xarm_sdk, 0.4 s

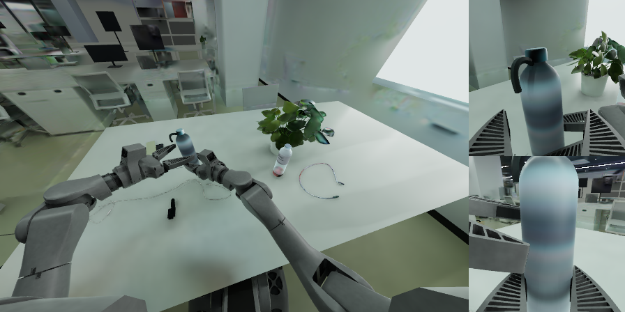R 509 233 150, 62 73 -27, 76 -65 0, 69. L 484 245 225, 78 -58 -25, -60 -80 0, 115. Base. Camera 58 21 629, 70 -1 -71, -2 -100 0
right.set_servo_cartesian([508.9, 232.8, 149.6, -179.2, -74.5, 48.8])
right.set_gripper_position(487)
left.set_servo_cartesian([484.3, 245.3, 225.0, 179.7, -75.3, -36.4])
left.set_gripper_position(814)
base.move(0.0, 0.0, 0.0)

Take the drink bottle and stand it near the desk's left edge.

right.set_servo_cartesian([510.2, 234.9, 152.9, -178.5, -74.8, 48.2])
right.set_gripper_position(200)
left.set_servo_cartesian([496.9, 234.7, 225.7, 178.9, -75.4, -35.9])
left.set_gripper_position(728)
base.move(-0.1, -0.1, 0.0)
